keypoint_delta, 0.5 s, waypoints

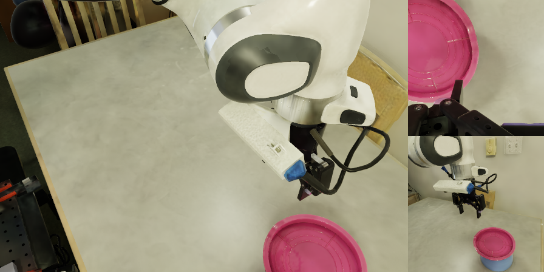R 138 493 359, 1 100 0, -52 1 85, 87. Camera 677, 0 73 68, 100 0 0

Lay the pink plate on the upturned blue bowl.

R494496499501501496497500504
